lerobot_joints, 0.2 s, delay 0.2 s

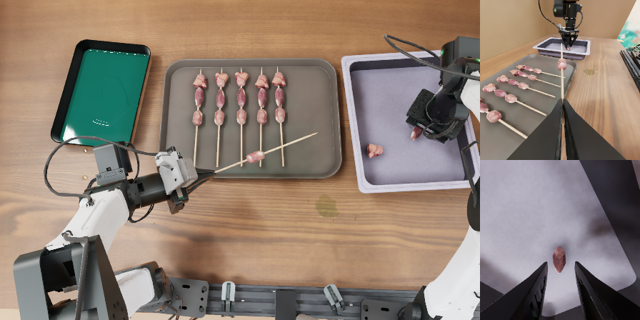R joints -3 122 88 -54 1 25, 403 -274 35, 3 -1 -100, -48 -88 0, 39. L joints 21 79 22 -17 69 72, 236 170 103, 42 -84 -33, -89 -45 1, 3. Camera 32 53 880, 29 7 -95, 11 -99 -4
{"right_j1.pos": -2.9, "right_j2.pos": 121.6, "right_j3.pos": 87.9, "right_j4.pos": -54.4, "right_j5.pos": 1.3, "right_j6.pos": 25.4, "right_grip.pos": 41, "left_j1.pos": 20.7, "left_j2.pos": 78.5, "left_j3.pos": 22.4, "left_j4.pos": -16.9, "left_j5.pos": 69.2, "left_j6.pos": 71.6, "left_grip.pos": 3}

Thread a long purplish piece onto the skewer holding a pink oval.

{"right_j1.pos": -2.5, "right_j2.pos": 123.0, "right_j3.pos": 86.6, "right_j4.pos": -51.8, "right_j5.pos": 1.4, "right_j6.pos": 24.3, "right_grip.pos": 41, "left_j1.pos": 20.7, "left_j2.pos": 78.5, "left_j3.pos": 22.4, "left_j4.pos": -16.9, "left_j5.pos": 69.2, "left_j6.pos": 71.6, "left_grip.pos": 0}
